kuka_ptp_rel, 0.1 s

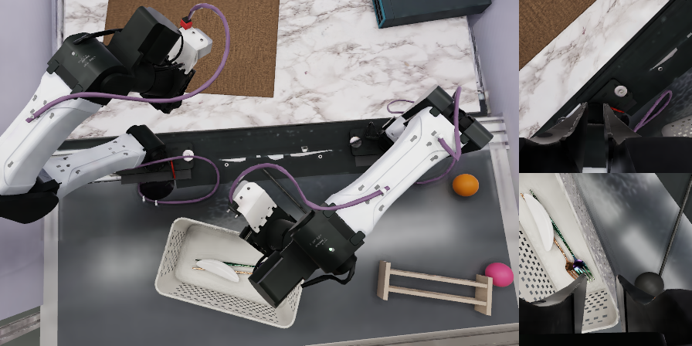R joints 129 106 98 -68 28 77, -208 30 162, 22 46 -86, 76 -64 -15, 32. L joints -51 49 61 -78 0 -5, 88 200 186, 26 -30 -92, -72 -70 3, 18. Camera -176 42 849, 14 -1 -99, -8 -100 0

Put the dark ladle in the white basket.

R: PTP_REL {A1 0.44, A2 -1.01, A3 -1.72, A4 -0.30, A5 0.23, A6 1.38}
R: GRIP(31.1)
L: GRIP(17.7)
